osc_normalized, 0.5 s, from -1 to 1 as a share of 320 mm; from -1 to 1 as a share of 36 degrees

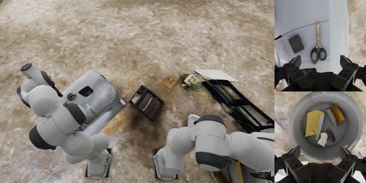R -114 -758 287, 19 1 -98, -1 100 0, 85. L 402 584 306, 10 -7 -99, 62 78 1, 85. Camera -167 -16 1246, 54 -1 -84, 2 -100 2

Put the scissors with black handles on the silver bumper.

[0.000, 0.000, 0.000, 0.000, 0.000, 0.000, -1.00, -0.003, -0.003, 0.002, 0.000, 0.000, 0.000, -1.00]
